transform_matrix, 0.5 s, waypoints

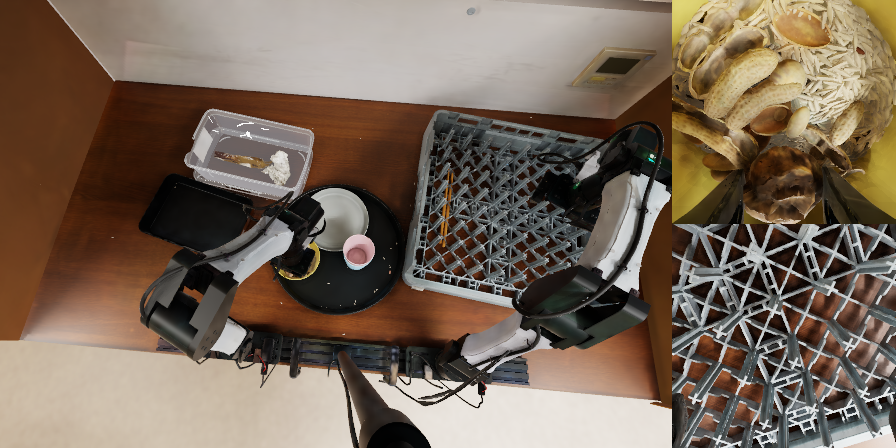R 346 -435 210, 13 -7 -99, -48 -88 0, 93. L 198 146 43, -12 4 -99, -30 -95 0, 37. Camera 26 31 905, 33 2 -94, 9 -100 1
right matrix: 0.869 -0.478 0.133 0.346 -0.472 -0.879 -0.072 -0.435 0.151 0.000 -0.989 0.210; gripper: 0.093
left matrix: 0.946 -0.299 -0.125 0.198 -0.297 -0.954 0.038 0.146 -0.130 0.001 -0.991 0.043; gripper: 0.037

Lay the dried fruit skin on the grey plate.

right matrix: 0.866 -0.481 0.135 0.345 -0.475 -0.877 -0.074 -0.436 0.154 0.000 -0.988 0.210; gripper: 0.092
left matrix: 0.951 -0.292 -0.102 0.213 -0.290 -0.956 0.031 0.139 -0.107 0.000 -0.994 0.100; gripper: 0.032
